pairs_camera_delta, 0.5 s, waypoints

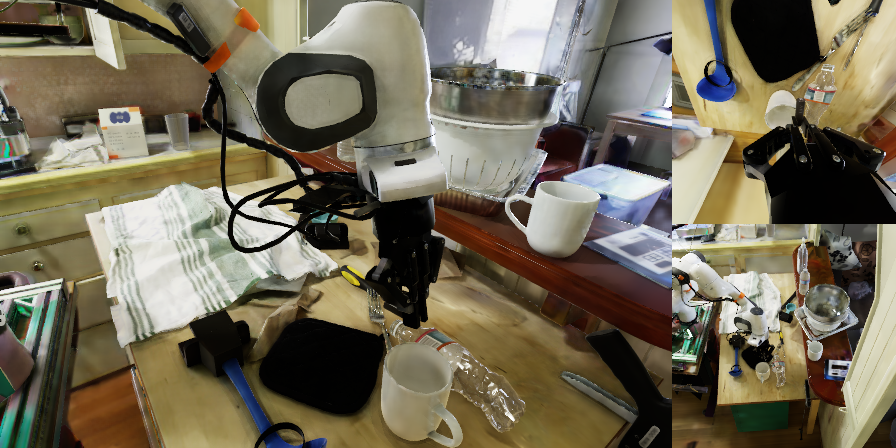R 97 112 489, 16 94 31, 68 -33 65, 13. Camera 467, 4 -89 -46

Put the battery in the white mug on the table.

position x=+11 y=+20 z=-33 rotation rx=-1.2 ry=+8.5 rz=+5.3 grip=-13
